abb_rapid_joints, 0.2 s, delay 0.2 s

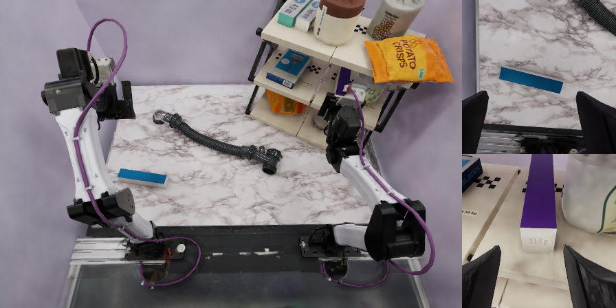R joints 5 72 46 26 23 0, 421 -331 277, 95 -31 -2, -31 -95 0, 65. L joints 14 92 124 -84 7 7, 321 370 349, 61 4 -79, 8 -100 0, 85. Camera -156 39 940, 50 0 -87, -1 -100 0
T_ROB_R: MoveAbsJ [4.8,72.1,45.8,26.0,23.3,-0.2], vmax, fine, tool0;
T_ROB_R: g_MoveTo 64.7;
T_ROB_L: MoveAbsJ [14.3,92.0,124.0,-83.9,7.0,7.3], vmax, fine, tool0;
T_ROB_L: g_MoveTo 85.4;

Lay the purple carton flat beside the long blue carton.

T_ROB_R: MoveAbsJ [2.7,75.8,46.7,28.8,21.2,-0.2], vmax, fine, tool0;
T_ROB_R: g_MoveTo 58.0;
T_ROB_L: g_MoveTo 85.2;
